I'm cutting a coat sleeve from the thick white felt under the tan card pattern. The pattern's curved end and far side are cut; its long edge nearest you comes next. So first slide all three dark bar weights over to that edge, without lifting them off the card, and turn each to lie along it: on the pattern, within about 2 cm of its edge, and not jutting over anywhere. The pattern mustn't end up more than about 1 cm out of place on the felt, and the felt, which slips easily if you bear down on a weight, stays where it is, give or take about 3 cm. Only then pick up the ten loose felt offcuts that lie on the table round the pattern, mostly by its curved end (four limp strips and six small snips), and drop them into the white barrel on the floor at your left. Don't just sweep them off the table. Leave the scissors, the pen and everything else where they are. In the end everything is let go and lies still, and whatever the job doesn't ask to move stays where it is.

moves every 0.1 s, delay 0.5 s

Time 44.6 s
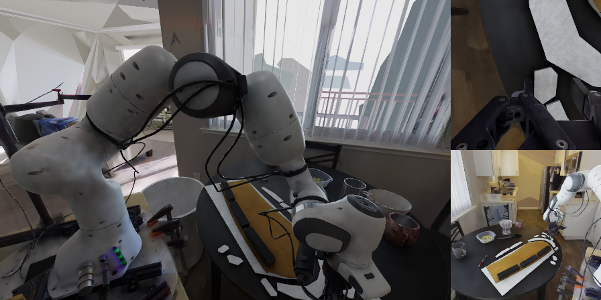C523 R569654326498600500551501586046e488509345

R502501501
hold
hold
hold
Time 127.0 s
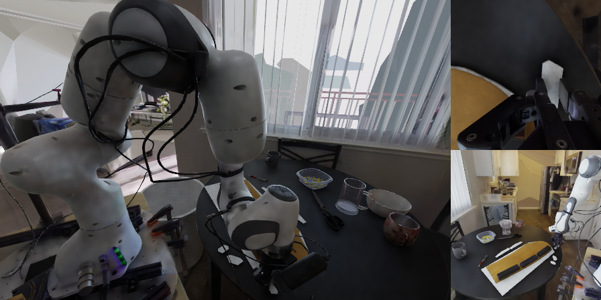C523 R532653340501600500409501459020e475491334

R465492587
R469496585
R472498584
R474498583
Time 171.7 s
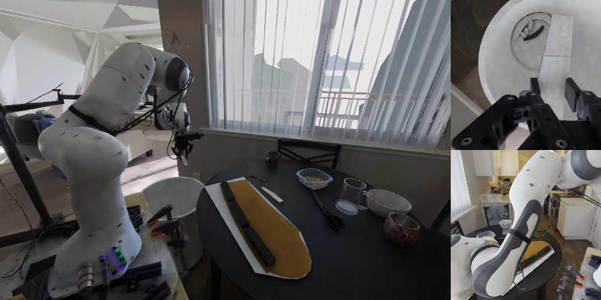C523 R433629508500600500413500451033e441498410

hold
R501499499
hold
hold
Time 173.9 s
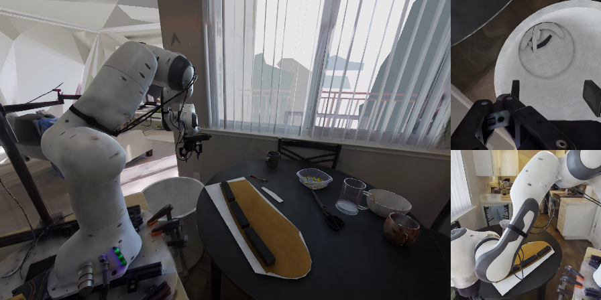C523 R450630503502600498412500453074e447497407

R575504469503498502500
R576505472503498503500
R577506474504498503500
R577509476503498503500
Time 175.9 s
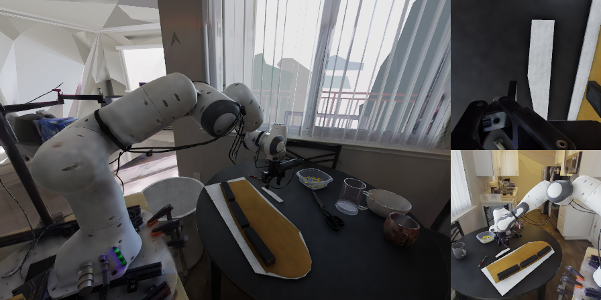C523 R562647456501600498412500453077e485525384

R504518503
R503516503
R503514503
R503513502
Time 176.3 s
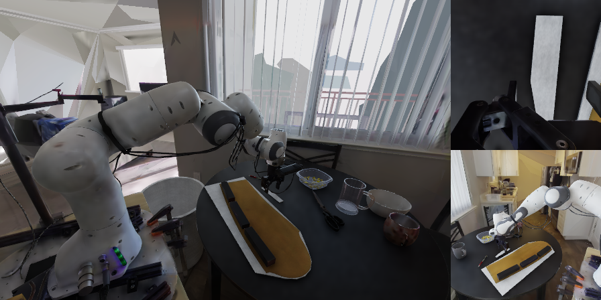C523 R562653457500600498412500452077e485532386

R503512502
R503512502
R503511502
R502508502
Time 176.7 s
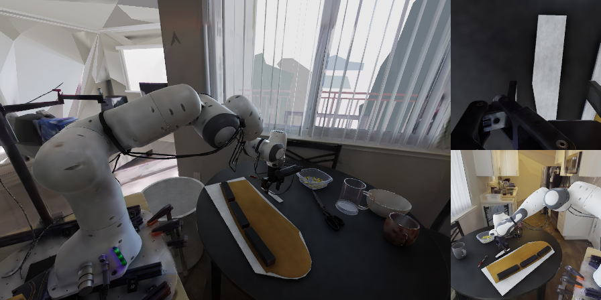C523 R562655457500600498412499452077e485534386

R502504502
hold
R500498501
R500497500
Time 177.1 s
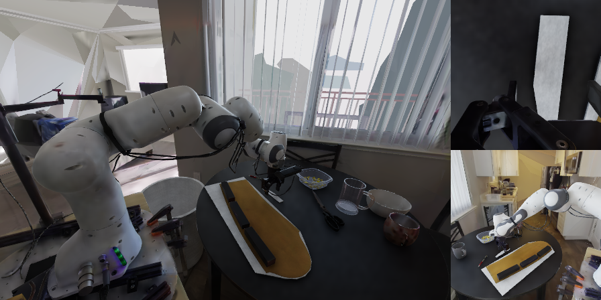C523 R563657457500600498412499452077e485535386

R499498500
R498498500
R498499500
R498499500
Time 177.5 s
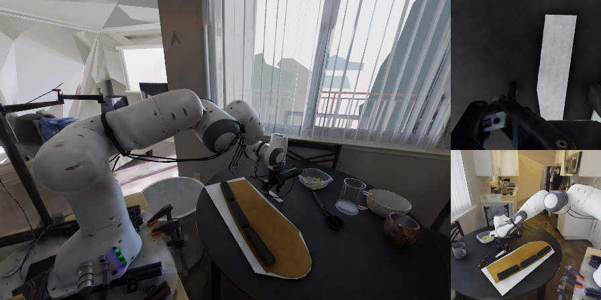C523 R563659458500600500412500452077e485537386

R498499500
R498499500
R498499500
R498499500
R498499499
R498499499
R498499499
R498499498
R498499498
R499499498
R499498499
R499498499
R500498500
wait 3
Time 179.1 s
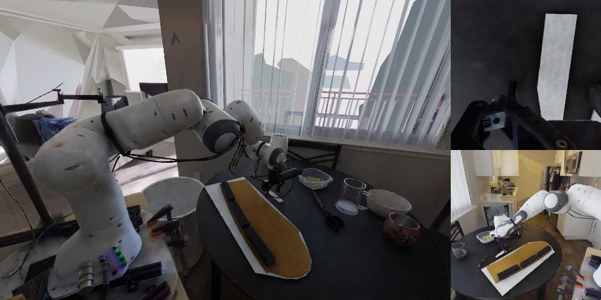C523 R563659458500600501412500452077e486537386

hold
hold
R500501499499500500460
R500501499499500500460
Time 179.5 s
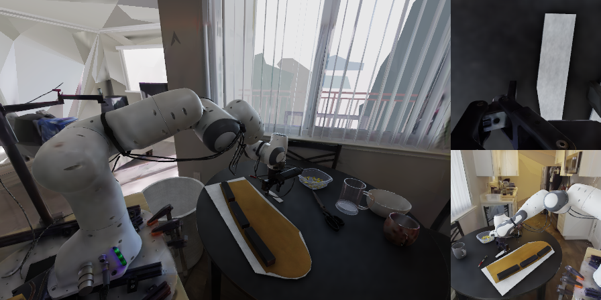C523 R563658458500600501412500452077e486537386

R500501499499500500460
R500501499499500500460
R500500499499500500460
R500500499499500500460
R500501499499500500468
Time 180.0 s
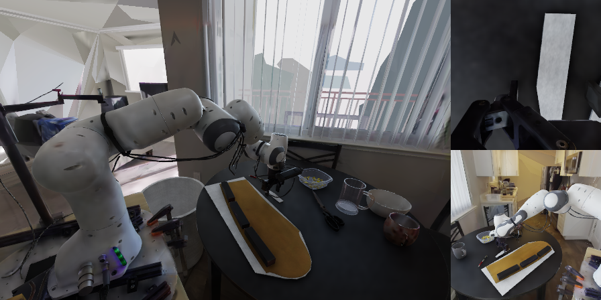C523 R563658458500600501412500452069e486537386

R500501499499500500469
R500501499499500500469
hold
hold
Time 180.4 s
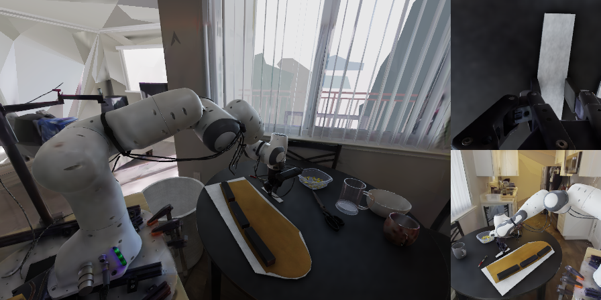C523 R563658458500600501412500452031e486537386

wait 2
R501492500
R501484500
R502460500
R501437501
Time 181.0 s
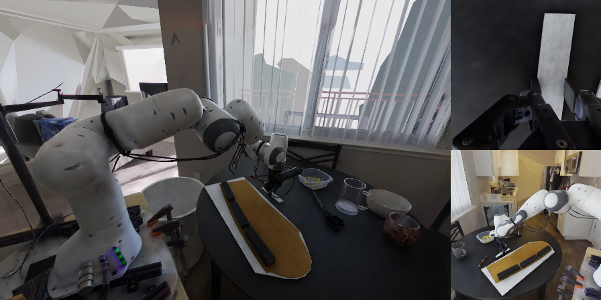C523 R563658458500600501412500452031e486537386

R482425507
R460420512
R433437519
R413455522
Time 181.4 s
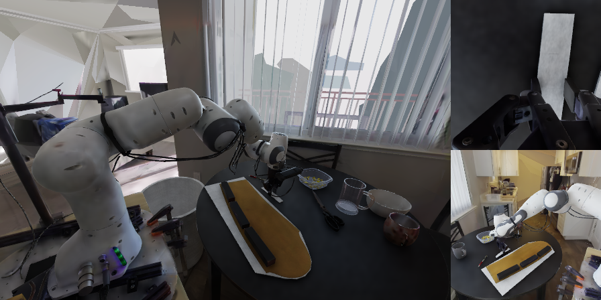C523 R563657458499600500412499452031e485535386

R403475523
R400487525
R402493526503501500490
R405494527503502499490
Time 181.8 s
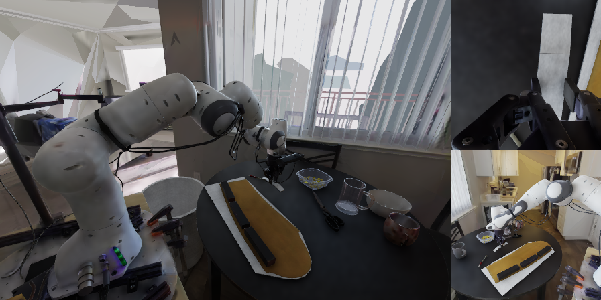C523 R561638462502600499413501451031e483523386

R408493527503502499490
R411492529503501499490
R412491530504501498490
R413491532504501498490
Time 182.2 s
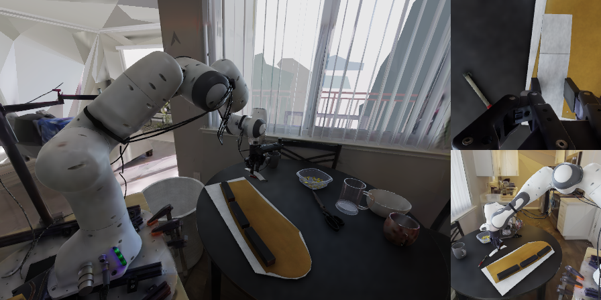C523 R535630471499600497413498451031e475507388

R413492532504501498490
R414492533504501498490
R414492534504501498490
R415493534504500498490
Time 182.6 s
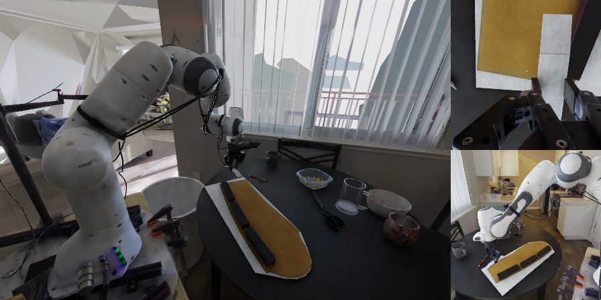C523 R506631480498600497413497451031e467500392

R415493535504500499490
R415493536504501499490
R419493536504501499490
R424494536504501499490
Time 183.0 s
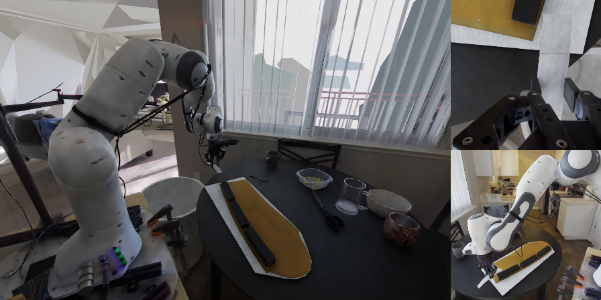C523 R479631490498600497412497452031e457496398

R443494531504501499490
R460496526504501500490
R481499519503501500490
R495500514
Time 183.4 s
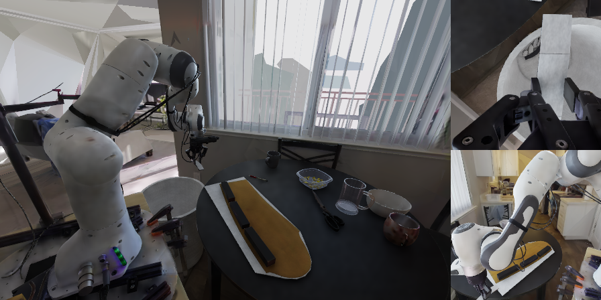C523 R452630499499600497413498451031e448496405

R501502512
R502502510
R501502510
R500501510
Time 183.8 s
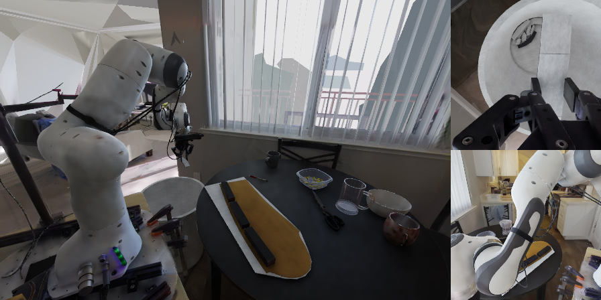C523 R433628505500600498413500451031e440496409

R499501509
R498501506
R497500504
R497500502
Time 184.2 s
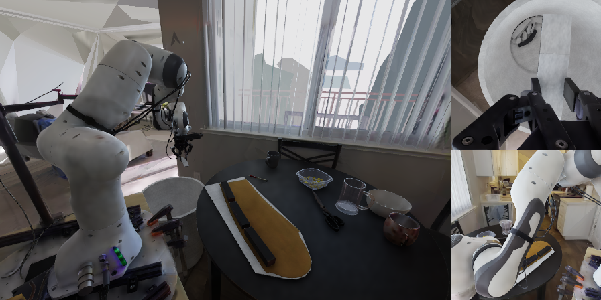C523 R433628506501600499413500452031e440496409

R497499501
hold
hold
hold
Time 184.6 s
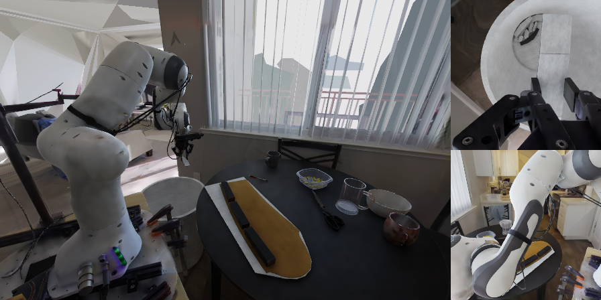C523 R433629508501600500412501452031e440497410

hold
hold
R500500499500500500540
R500500499500500500540
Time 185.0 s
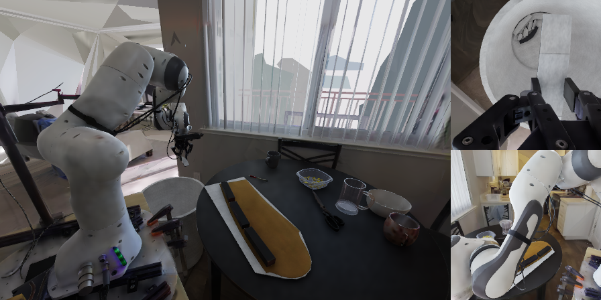C523 R432629508500600500412500452031e440498410

R500500499500500500540
R500500499500500500540
R500500499500500500539
R500500499500500500529
R500500499500500500519
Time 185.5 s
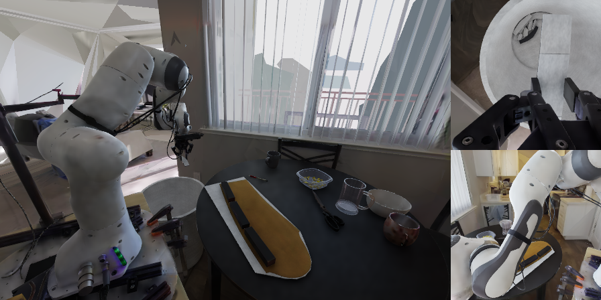C523 R433629508500600500412500452035e440497410

R500500499500500500509
hold
hold
hold
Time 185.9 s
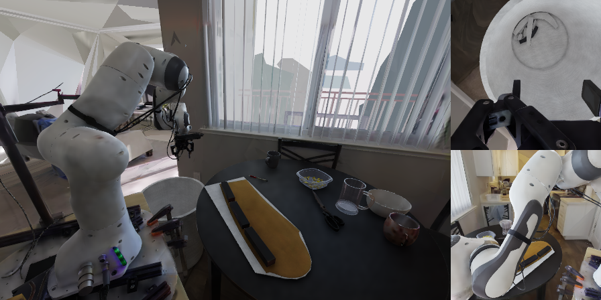C523 R433629508500600500412500452074e440497410

hold
hold
hold
hold
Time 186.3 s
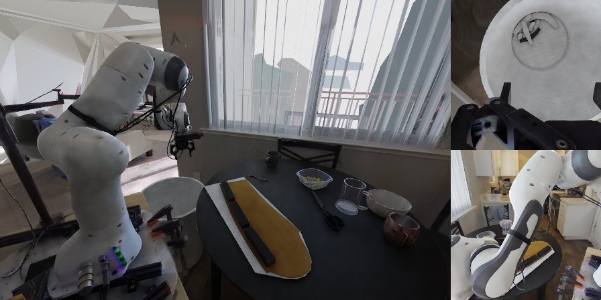C523 R433629508500600500412500452088e440497410

R500496497
R499493494
R498484485
R497474476
R497466468
R498460464
R498465467
R498471472
R498481480
R498489487
